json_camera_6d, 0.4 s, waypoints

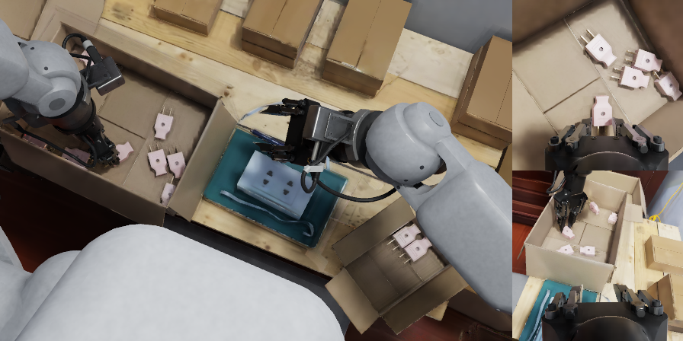R 8 -64 1116, -58 -10 81, 20 -98 2, 45. L -246 -26 1264, 14 34 93, 52 78 -36, 28. Camera 1256, 0 -19 -98
{"right": {"position": [0.008, -0.064, 1.116], "rotation": [-0.786, -0.176, -0.592, 0.203, -0.979, 0.020], "gripper": 0.045}, "left": {"position": [-0.246, -0.026, 1.264], "rotation": [0.844, -0.533, 0.066, 0.518, 0.777, -0.357], "gripper": 0.028}}

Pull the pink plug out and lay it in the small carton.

{"right": {"position": [0.008, -0.064, 1.116], "rotation": [-0.786, -0.177, -0.593, 0.205, -0.978, 0.019], "gripper": 0.044}, "left": {"position": [-0.236, -0.042, 1.218], "rotation": [0.879, -0.475, 0.045, 0.459, 0.814, -0.357], "gripper": 0.000}}
